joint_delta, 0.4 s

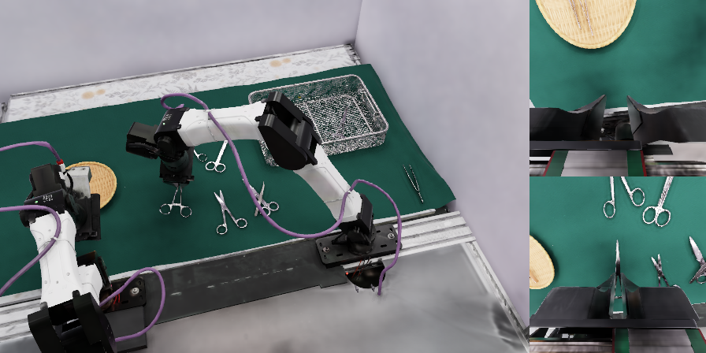R joints 63 125 105 -60 26 77, 245 88 69, 47 -6 -88, -26 -96 -8, 10. L joints 10 33 29 -57 8 15, 135 312 77, 50 -6 -87, -13 -99 0, 43. Camera -510 49 1008, 60 -14 -78, -23 -97 0

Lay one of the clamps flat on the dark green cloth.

R531658734438511373490 L500500500500500500501
